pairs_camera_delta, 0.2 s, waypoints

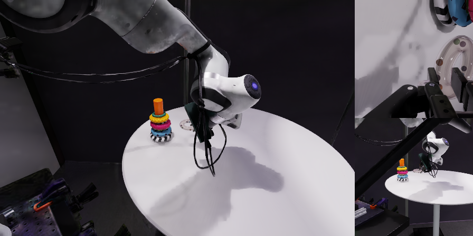R 72 38 765, -36 35 87, -39 -90 20, 22. Camera 501, -1 -88 -48

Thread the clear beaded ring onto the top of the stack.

position x=-16 y=-47 z=-22 rotation rx=-0.4 ry=-0.3 rz=-0.3 grip=-22
